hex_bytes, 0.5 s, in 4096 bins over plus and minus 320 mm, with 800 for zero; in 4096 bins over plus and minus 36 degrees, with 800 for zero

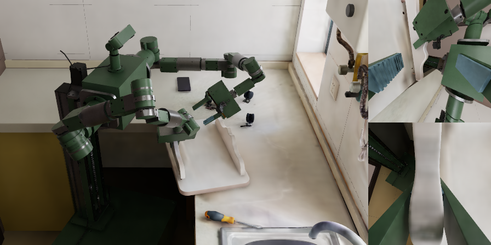R -44 1136 1498, -11 86 50, 98 0 21, 18. L 71 1006 1529, -83 52 -18, -51 -85 -11, 86. Camera 1226, 0 56 83, 100 0 0

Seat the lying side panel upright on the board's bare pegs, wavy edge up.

7DA7F7833800800800FFF800800800800800800000
